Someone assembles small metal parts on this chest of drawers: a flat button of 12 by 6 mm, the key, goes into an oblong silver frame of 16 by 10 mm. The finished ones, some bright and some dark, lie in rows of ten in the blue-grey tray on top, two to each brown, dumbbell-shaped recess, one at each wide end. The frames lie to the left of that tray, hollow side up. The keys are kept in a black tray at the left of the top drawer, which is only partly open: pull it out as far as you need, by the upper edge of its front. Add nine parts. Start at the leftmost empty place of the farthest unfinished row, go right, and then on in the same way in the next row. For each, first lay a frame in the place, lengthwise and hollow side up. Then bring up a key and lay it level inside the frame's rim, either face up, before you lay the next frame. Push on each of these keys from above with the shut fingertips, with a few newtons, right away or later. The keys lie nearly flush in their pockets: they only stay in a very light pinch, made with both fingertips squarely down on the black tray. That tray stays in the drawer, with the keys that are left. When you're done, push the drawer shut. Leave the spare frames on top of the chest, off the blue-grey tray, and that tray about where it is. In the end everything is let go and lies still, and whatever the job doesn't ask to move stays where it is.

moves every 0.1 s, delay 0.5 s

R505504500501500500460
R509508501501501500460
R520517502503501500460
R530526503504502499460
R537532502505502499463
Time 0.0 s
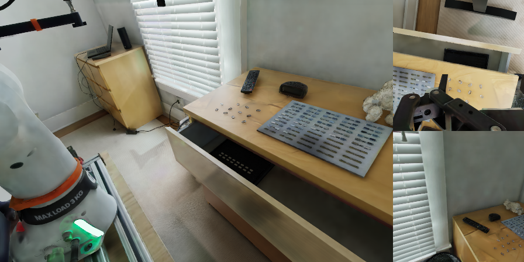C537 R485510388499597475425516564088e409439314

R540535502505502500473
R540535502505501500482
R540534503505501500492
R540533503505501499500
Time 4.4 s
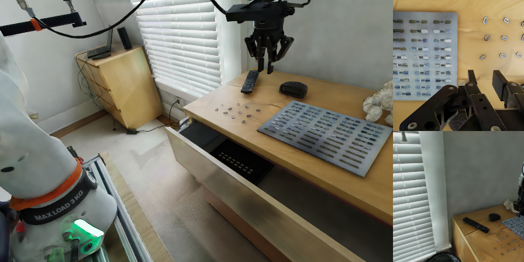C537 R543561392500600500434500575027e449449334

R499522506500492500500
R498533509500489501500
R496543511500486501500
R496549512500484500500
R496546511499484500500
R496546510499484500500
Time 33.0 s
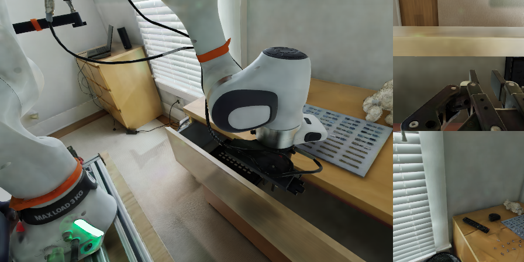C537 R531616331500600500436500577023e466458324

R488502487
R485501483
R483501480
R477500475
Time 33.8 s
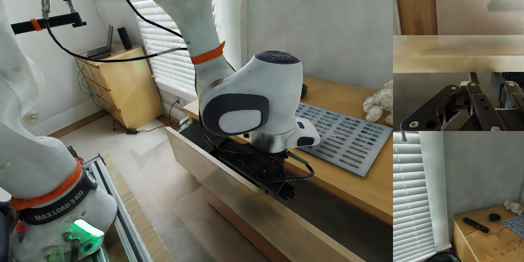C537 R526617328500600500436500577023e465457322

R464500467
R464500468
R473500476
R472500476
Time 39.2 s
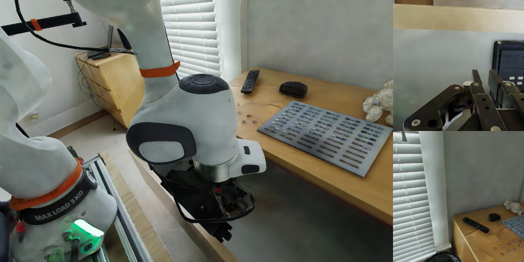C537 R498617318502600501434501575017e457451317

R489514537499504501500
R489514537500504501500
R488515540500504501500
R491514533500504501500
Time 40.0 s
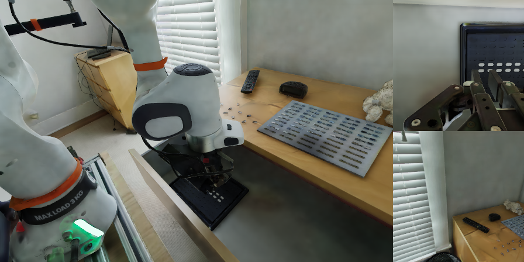C537 R492620340500600501434500575017e457453330

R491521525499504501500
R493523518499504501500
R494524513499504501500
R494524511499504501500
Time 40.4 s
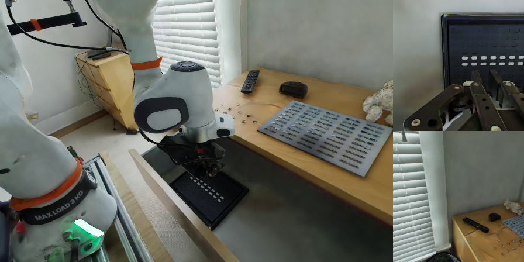C537 R488622351500600501434500575017e456454336

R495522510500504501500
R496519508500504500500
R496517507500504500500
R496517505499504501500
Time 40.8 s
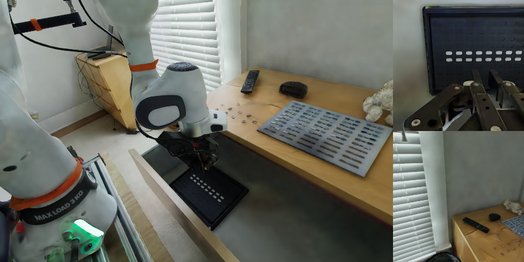C537 R486625358500600500434500575017e457457342

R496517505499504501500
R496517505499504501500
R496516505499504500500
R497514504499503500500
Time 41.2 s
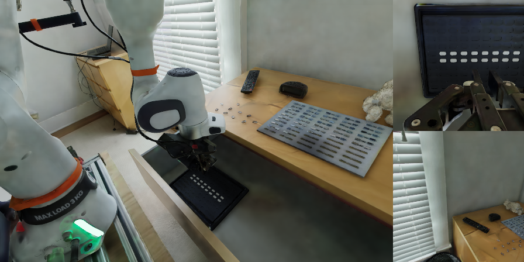C537 R485629360501600501434500575017e460461345

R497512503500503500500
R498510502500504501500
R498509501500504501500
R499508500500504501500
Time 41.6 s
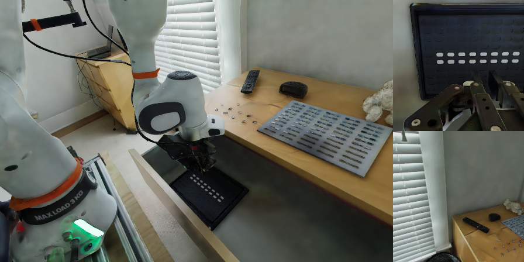C537 R484631361500600500434500575017e461462347

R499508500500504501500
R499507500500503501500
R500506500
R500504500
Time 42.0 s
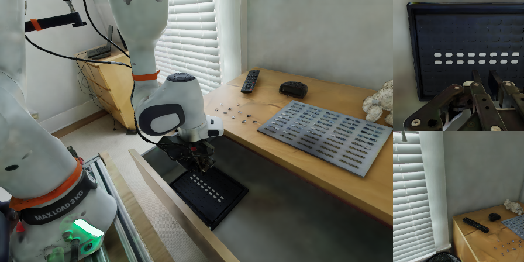C537 R483632362501600500434500575017e462464348

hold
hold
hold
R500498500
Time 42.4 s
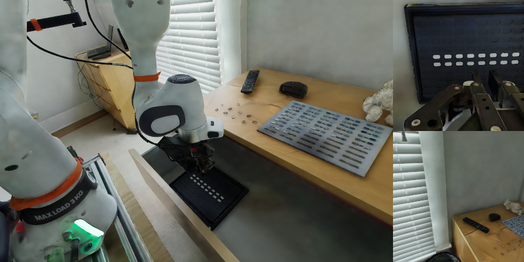C537 R483633362500600500435500576017e463465348

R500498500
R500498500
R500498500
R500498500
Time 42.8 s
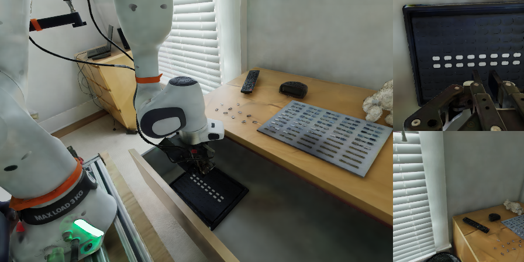C537 R483634362500600501436499577017e464466348

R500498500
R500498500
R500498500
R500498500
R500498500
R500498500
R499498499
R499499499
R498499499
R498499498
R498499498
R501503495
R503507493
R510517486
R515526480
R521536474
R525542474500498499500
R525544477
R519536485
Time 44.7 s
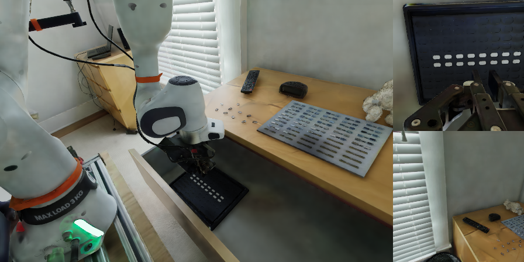C537 R484634362500600501437499577017e465467348

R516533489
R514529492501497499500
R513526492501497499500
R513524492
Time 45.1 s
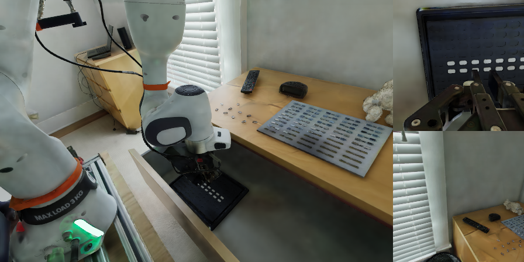C537 R488640354500600500437500578017e471471345

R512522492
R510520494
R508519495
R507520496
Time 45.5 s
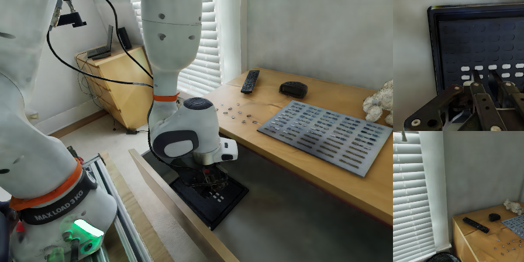C537 R491646351500600500437500578017e477478344

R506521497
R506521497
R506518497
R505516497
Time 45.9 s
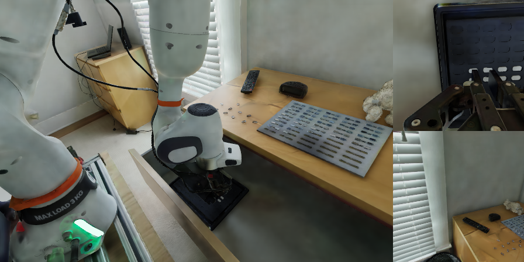C537 R493649349500600500437500578017e479481343

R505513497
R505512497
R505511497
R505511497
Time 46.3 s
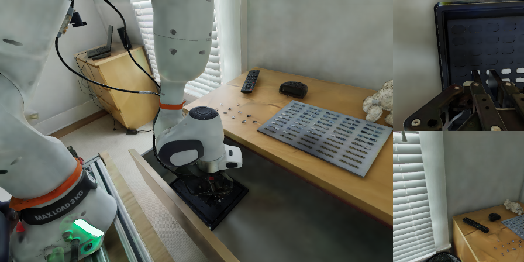C537 R493651349500600500437500578017e481483343

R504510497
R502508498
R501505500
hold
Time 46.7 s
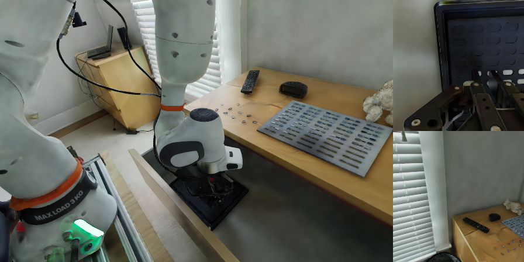C537 R493652349500600500437500577017e481484343

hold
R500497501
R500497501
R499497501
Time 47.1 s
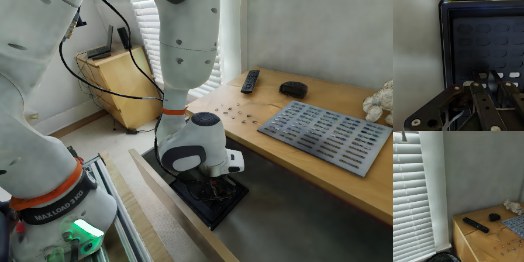C537 R494655348500600501435500576017e483487342

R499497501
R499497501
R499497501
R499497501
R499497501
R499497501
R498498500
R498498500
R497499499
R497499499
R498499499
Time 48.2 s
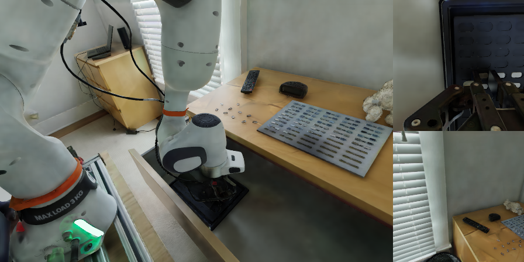C537 R495655348501600501435500576017e483487342

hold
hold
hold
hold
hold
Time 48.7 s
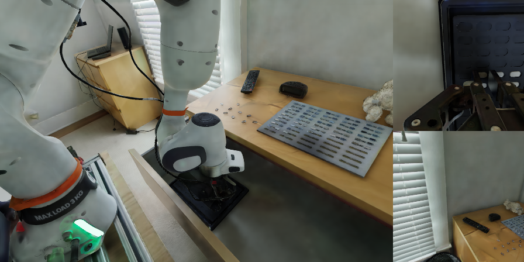C537 R495655348501600501435500576017e483487342

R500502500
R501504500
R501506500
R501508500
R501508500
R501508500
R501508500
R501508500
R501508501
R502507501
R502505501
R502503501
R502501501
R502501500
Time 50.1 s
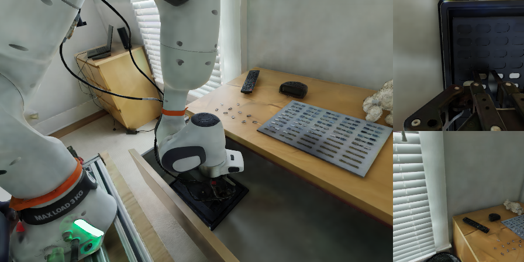C537 R494655348500600501435500576017e483487342

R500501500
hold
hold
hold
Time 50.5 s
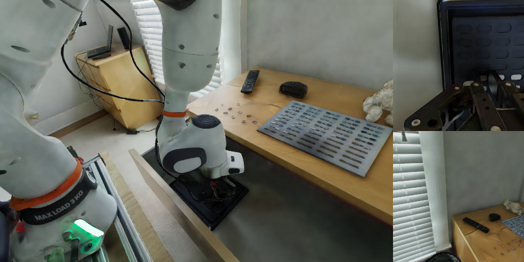C537 R494656348500600501435500576017e483489342

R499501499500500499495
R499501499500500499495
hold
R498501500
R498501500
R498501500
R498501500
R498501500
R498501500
